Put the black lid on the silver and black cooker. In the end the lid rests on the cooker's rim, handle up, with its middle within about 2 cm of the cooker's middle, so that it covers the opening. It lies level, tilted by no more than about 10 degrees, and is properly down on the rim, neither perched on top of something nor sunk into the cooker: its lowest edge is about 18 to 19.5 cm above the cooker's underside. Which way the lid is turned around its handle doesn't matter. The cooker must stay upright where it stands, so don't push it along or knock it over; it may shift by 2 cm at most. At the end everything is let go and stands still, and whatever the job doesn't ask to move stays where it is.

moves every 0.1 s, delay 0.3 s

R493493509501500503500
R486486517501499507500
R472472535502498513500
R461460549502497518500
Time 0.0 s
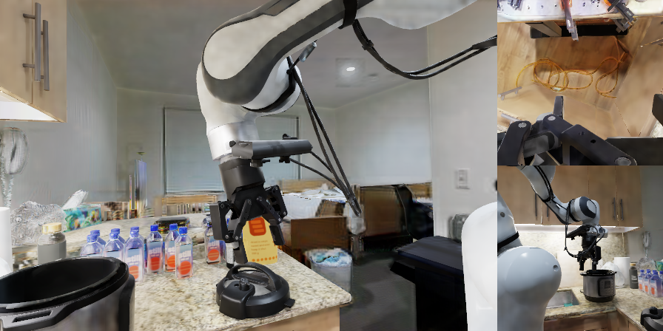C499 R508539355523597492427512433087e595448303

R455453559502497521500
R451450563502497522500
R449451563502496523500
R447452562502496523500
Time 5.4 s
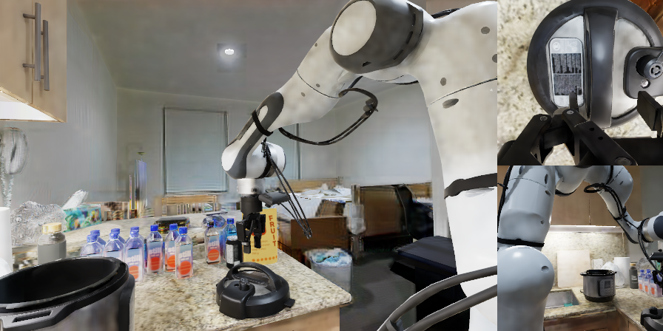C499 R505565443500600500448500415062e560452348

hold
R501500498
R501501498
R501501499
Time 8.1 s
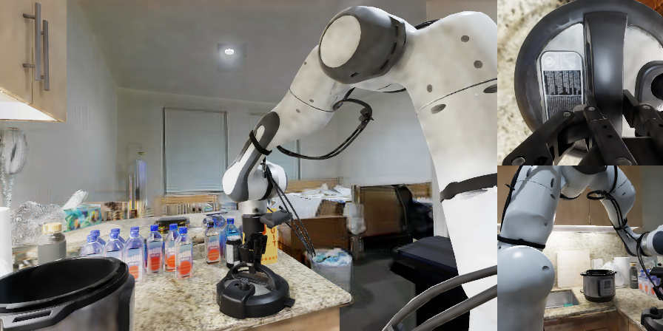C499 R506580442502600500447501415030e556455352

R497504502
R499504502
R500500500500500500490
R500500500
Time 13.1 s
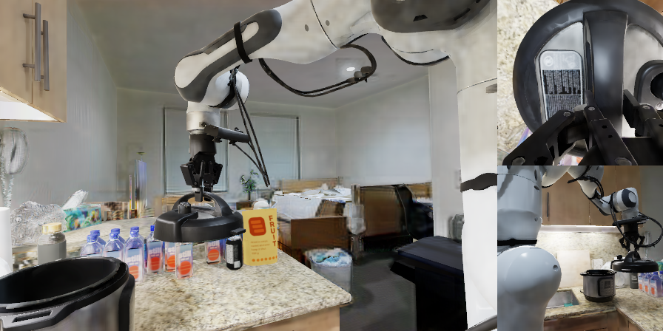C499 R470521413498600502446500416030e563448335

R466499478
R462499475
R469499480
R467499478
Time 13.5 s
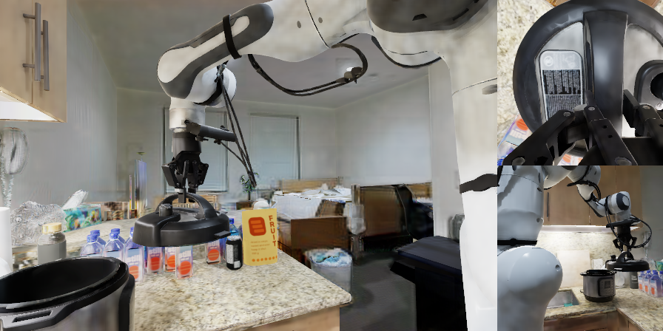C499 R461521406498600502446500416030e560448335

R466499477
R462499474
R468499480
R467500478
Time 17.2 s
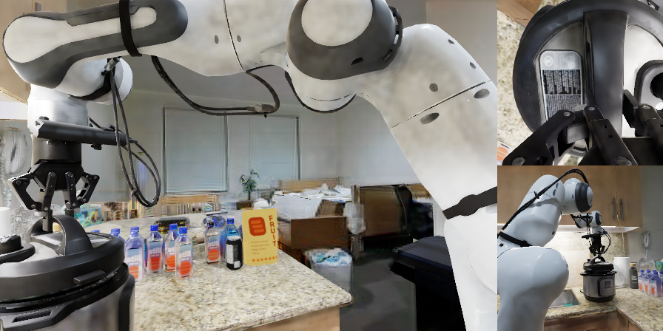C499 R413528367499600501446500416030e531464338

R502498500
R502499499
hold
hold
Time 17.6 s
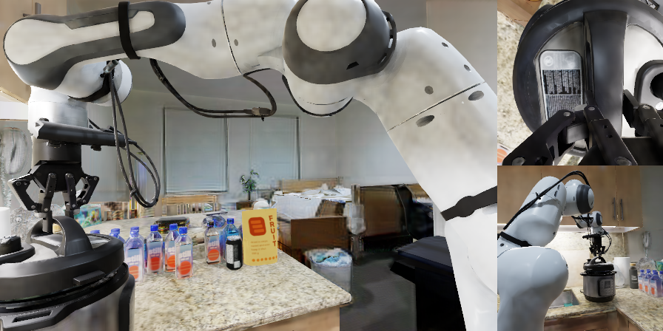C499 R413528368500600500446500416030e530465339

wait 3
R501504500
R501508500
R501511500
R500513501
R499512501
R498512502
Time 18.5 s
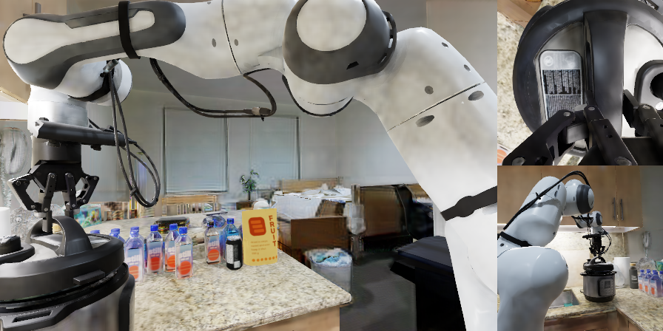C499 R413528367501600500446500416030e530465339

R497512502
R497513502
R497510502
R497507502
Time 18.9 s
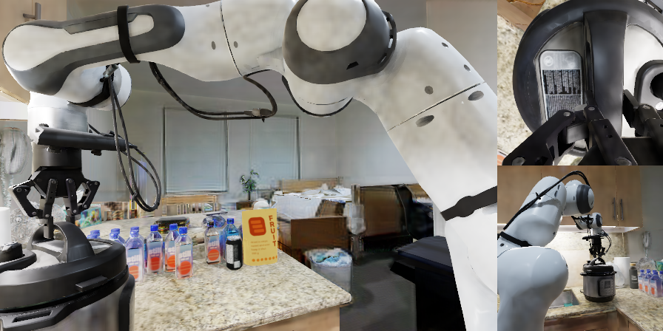C499 R414531367502600500446501416030e530465339

R497504502
R497503502
R498503502
R500502501
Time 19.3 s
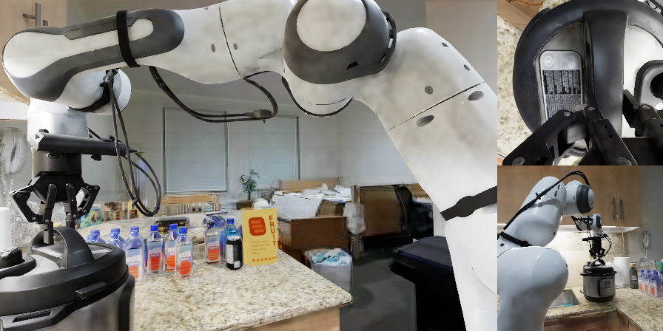C499 R414533367501600500446500416030e530465339

hold
R502501500
R502501500
R502500500500500500526
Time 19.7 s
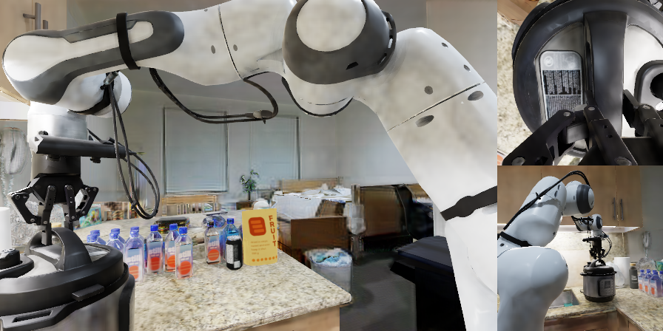C499 R413533367500600500446500416030e530465339

R502499500500500500526
R502485500500500500540
R502473500500500499532
R509461497499500498540
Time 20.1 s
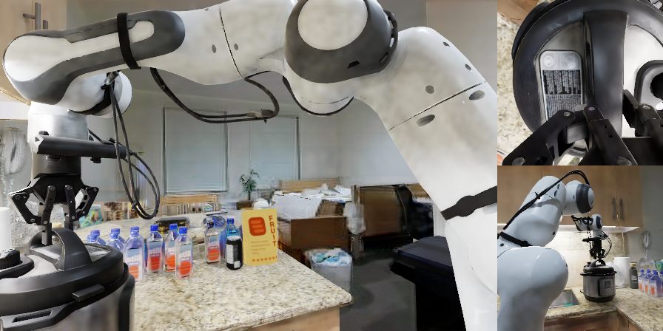C499 R413533368499600500446500416038e531464339

R516454495499500497531
R526456492499500497522
R534461489498500497513
R528477490498499497500
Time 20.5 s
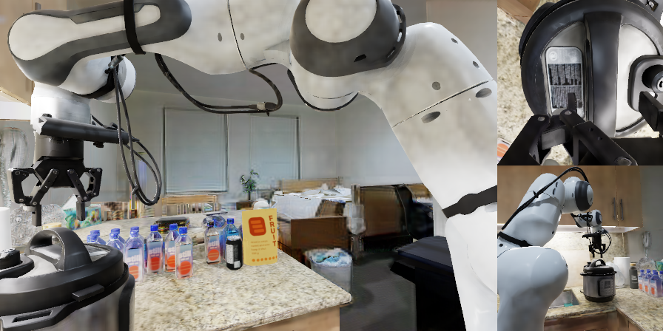C499 R414522368497600502446500416074e533462337

R520493492497499496500
R512506493496499496500
R506512494496499496500
R504513495496499496500
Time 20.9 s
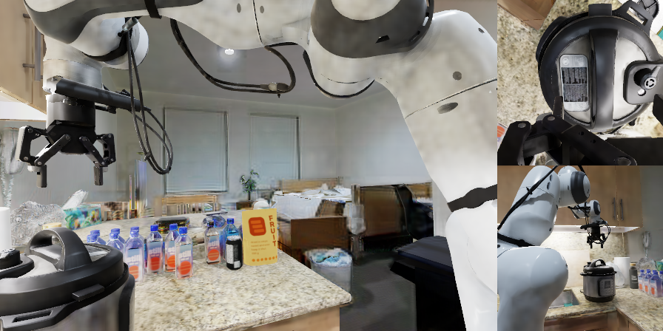C499 R421509366496600504446501416087e538458335

R502511495496499497500
R501508495496499498500
R499505497497499499500
R498503499
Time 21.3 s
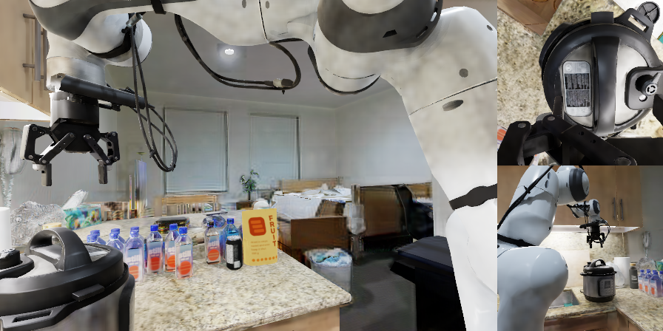C499 R423511366499600502446501416087e540457335

R498501500
R497500500
R497498500
R498498500
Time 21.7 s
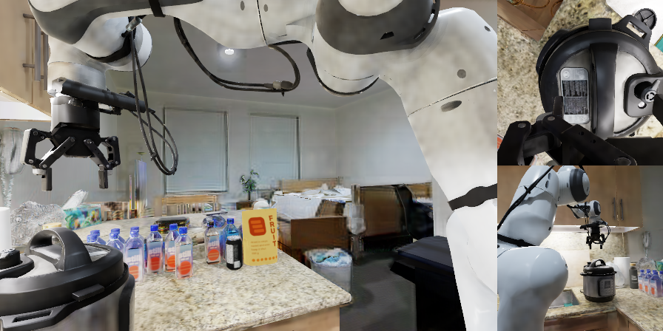C499 R423512365500600500446500416087e539457335

R498498500
R498498501
hold
hold
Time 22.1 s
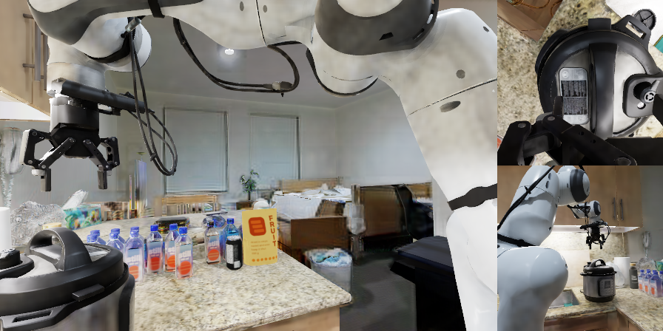C499 R423512365499600500446500416087e539458335

hold
hold
hold
hold
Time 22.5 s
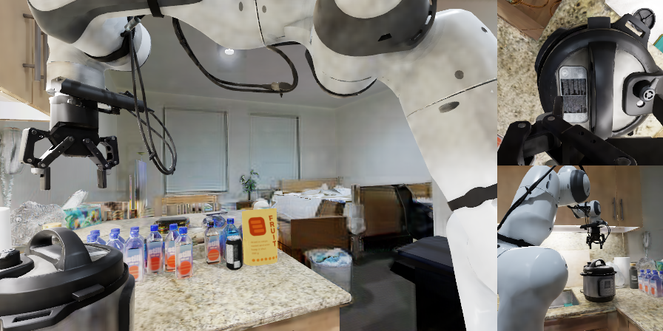C499 R423512365499600500446499416087e539458336

hold
hold
hold
hold
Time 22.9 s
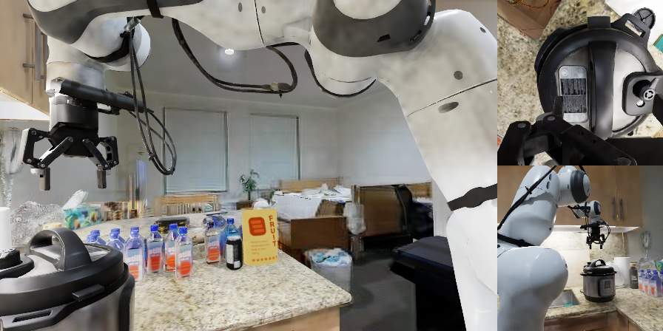C499 R423512365499600500446499416087e538458336

hold
hold
hold
hold
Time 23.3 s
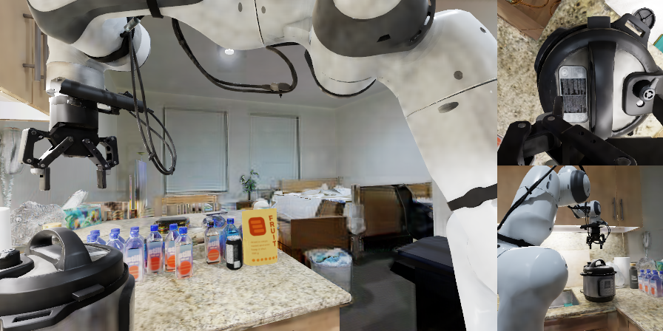C499 R423512365499600500446499416087e538458336

hold
hold
hold
hold
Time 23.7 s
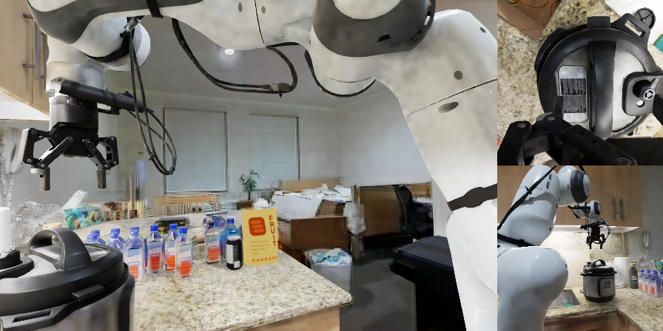C499 R423512365499600500446499416087e538458336

done
